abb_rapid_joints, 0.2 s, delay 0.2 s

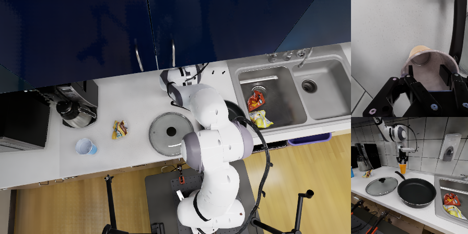R joints -11 27 11 -105 -6 131 -60, 644 -14 146, -1 1 -100, -87 50 1, 53. Camera 133 115 1221, 30 -6 -95, -18 -98 0
MoveAbsJ [-11.5,27.0,10.9,-104.7,-5.5,130.8,-60.4], vmax, fine, tool0;
g_MoveTo 53.2;

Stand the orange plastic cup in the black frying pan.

MoveAbsJ [-16.4,17.1,10.6,-115.7,-3.9,132.3,-63.3], vmax, fine, tool0;
g_MoveTo 86.8;
